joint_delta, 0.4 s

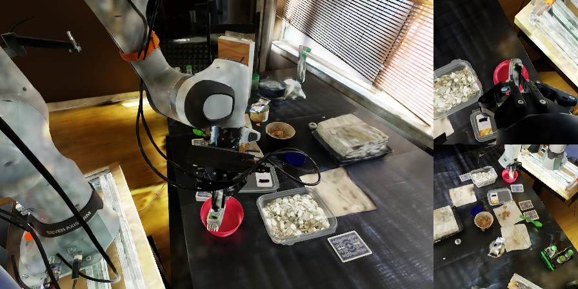R joints -1 1 -15 -157 -29 142 -34, 313 -133 96, -26 -24 -93, -70 72 2, 22. Camera 143 -413 572, 40 65 -65, 84 -54 -2

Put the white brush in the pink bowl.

R499518496506492523510478
